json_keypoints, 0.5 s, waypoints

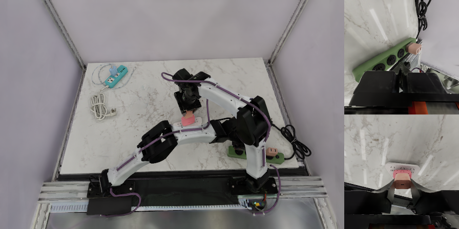R 325 -41 121, 27 13 -95, 36 -93 -3, 42. L 152 -317 70, 3 -77 -64, -22 -63 75, 0. Camera -193 18 956, 52 2 -86, -1 -100 -3
{"right": {"points": [293.1, -56.5, 235.3, 313.8, -11.6, 121.6, 336.2, -69.5, 119.8]}, "left": {"points": [148.1, -224.0, 146.7, 149.8, -322.8, 77.9, 154.2, -310.3, 62.9]}}

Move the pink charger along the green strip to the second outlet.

{"right": {"points": [304.5, -87.5, 308.0, 320.7, -30.2, 194.1, 350.9, -117.3, 191.9]}, "left": {"points": [147.9, -224.0, 146.7, 149.8, -322.8, 77.9, 154.2, -310.3, 63.0]}}
